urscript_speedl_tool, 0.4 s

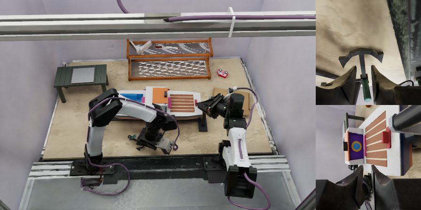R 198 980 858, -58 25 78, 40 92 -1, 16. L -84 1139 759, -23 97 9, -38 -1 -93, 25. Camera 1172, 0 75 66, 100 0 0

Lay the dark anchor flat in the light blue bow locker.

speedl(in_tool([0.000, 0.000, 0.000, 0.00, 0.00, 0.00]), a=5) # right
rq_move(209) # right
speedl(in_tool([0.006, 0.000, 0.024, 0.00, 0.00, 0.00]), a=5) # left
rq_move(181) # left
